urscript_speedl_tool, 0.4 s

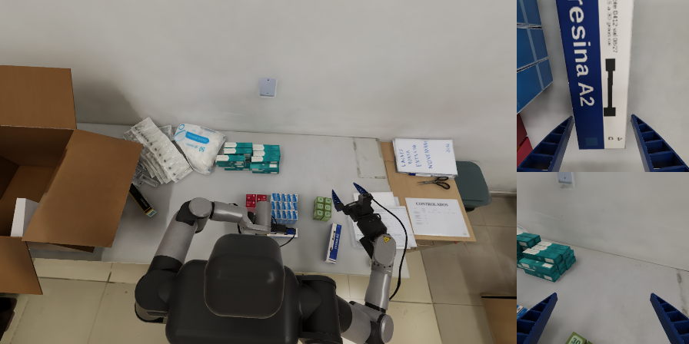R 399 970 387, -30 25 92, 95 -1 32, 102. L 32 1198 242, 1 100 0, -2 0 -100, 64. Camera 1223, 1 90 44, 100 -1 0

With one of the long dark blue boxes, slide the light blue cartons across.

speedl(in_tool([0.000, 0.000, 0.000, 0.00, 0.00, 0.00]), a=5) # right
rq_move(0) # right
speedl(in_tool([0.000, 0.001, -0.014, -0.01, 0.00, 0.00]), a=5) # left
rq_move(93) # left
